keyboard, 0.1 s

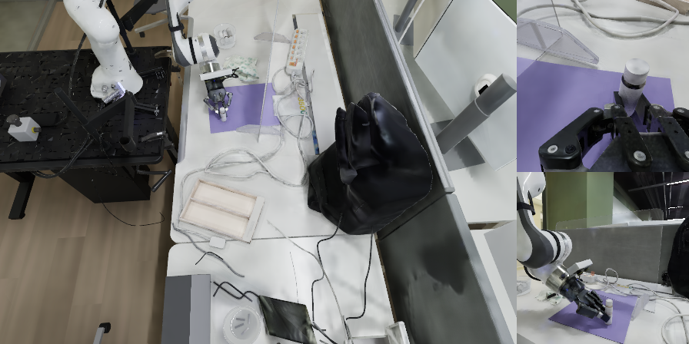R -152 1063 829, 26 54 -80, -95 -1 -31, 23. Camera 1092, 1 89 46, 100 -1 0

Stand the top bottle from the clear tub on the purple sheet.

> x23
